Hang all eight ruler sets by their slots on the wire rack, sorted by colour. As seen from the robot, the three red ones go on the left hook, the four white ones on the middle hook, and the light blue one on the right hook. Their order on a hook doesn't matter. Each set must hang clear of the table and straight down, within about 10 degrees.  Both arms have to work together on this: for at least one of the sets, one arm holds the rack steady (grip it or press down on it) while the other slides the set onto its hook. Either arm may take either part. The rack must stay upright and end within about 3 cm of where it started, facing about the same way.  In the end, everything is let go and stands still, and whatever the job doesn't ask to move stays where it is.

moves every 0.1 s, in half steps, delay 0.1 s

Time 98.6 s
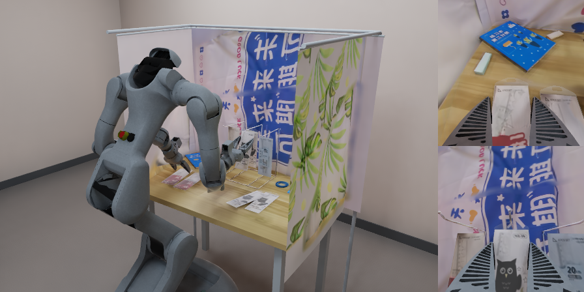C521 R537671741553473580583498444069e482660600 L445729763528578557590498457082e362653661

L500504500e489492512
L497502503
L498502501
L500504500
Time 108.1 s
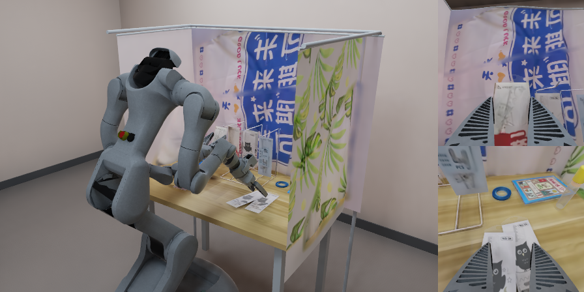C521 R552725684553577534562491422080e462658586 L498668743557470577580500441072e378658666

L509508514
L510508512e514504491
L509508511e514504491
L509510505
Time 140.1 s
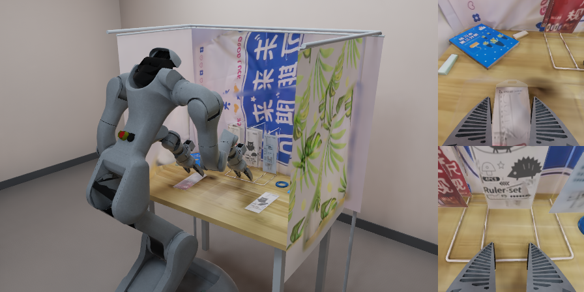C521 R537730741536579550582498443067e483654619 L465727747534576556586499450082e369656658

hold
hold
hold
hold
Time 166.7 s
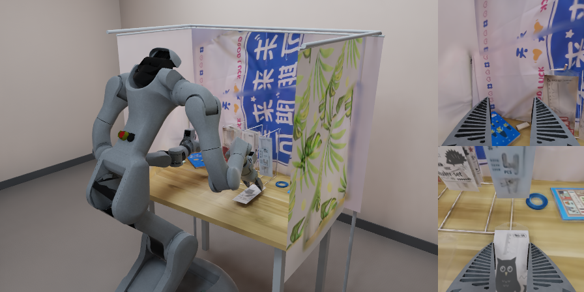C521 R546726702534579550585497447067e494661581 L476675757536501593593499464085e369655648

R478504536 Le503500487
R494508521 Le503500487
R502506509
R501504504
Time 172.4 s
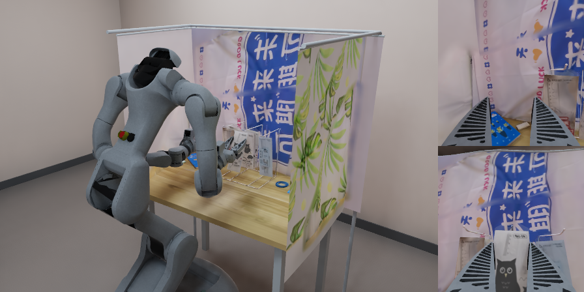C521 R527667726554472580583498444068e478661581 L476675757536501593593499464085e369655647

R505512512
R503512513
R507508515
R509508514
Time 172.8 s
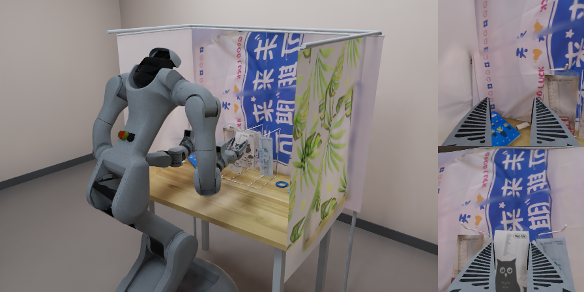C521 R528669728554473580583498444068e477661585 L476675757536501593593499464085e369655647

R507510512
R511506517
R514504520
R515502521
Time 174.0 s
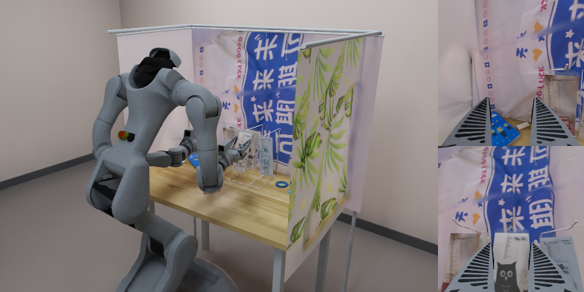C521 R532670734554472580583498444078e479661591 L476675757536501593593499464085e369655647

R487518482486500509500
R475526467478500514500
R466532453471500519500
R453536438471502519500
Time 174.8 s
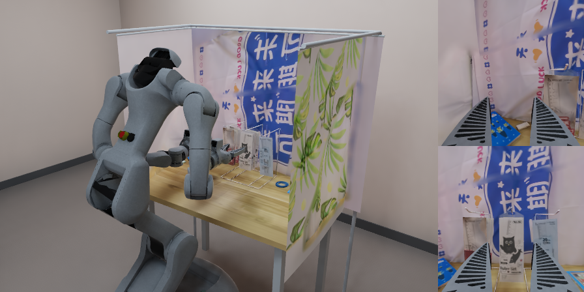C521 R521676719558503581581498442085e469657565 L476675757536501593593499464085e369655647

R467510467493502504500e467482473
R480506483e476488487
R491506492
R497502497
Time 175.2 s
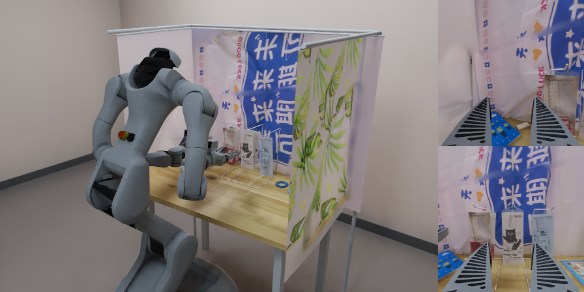C521 R516678714559508580581498441085e464655560 L476675757536501593593499464085e369655647

hold
hold
hold
hold
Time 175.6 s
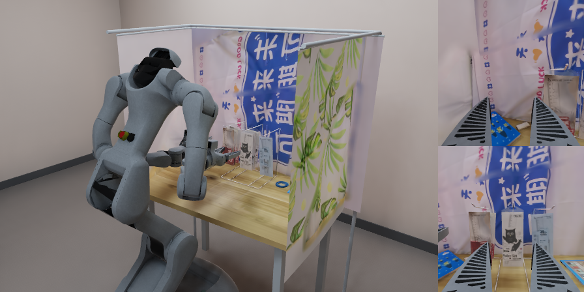C521 R516678714559508580581498441085e464655560 L476675757536501593593499464085e369655647

hold
hold
hold
hold
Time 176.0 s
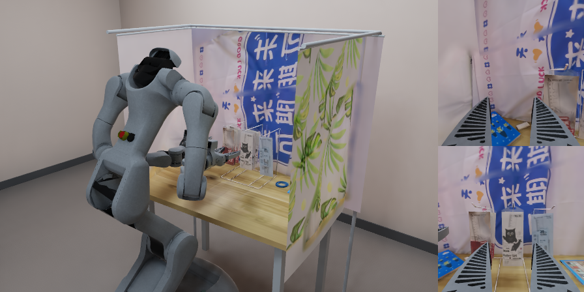C521 R516678714559508580581498441085e464655560 L476675757536501593593499464085e369655647

hold
hold
hold
hold
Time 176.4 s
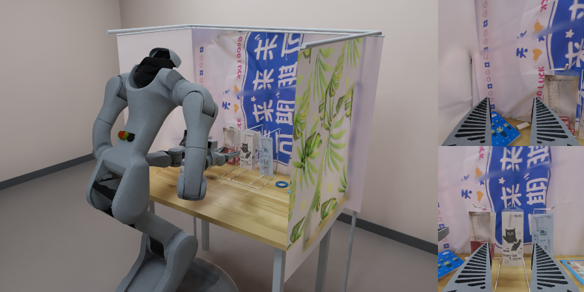C521 R516678714559508580581498441085e464655560 L476675757536501593593499464085e369655647

done
